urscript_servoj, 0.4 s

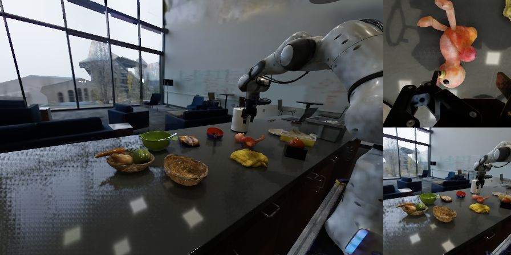R joints -30 44 -8 -73 7 116 -39, 610 -427 171, -1 0 -100, 1 100 0, 87. Camera 47 541 413, 75 -60 -28, -61 -79 6
servoj([-0.5198, 0.7702, -0.1318, -1.2698, 0.1194, 2.0318, -0.6816])
rq_move(2)

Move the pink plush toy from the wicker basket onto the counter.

servoj([-0.5202, 0.7741, -0.1315, -1.2618, 0.1203, 2.0276, -0.6797])
rq_move(1)
